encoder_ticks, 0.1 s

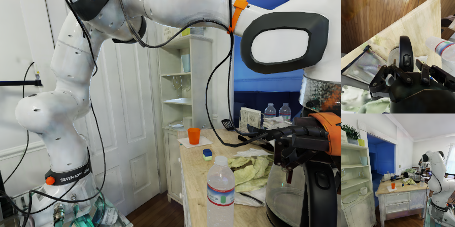R joints -47 26 -27 -98 30 118 -102, 604 268 168, -7 22 -97, -96 -27 1, 70. Camera 615 -129 385, -69 70 -21, 72 69 -5
1509,2349,1739,938,2388,3389,891,70

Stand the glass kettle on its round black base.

1510,2356,1738,948,2382,3390,895,70
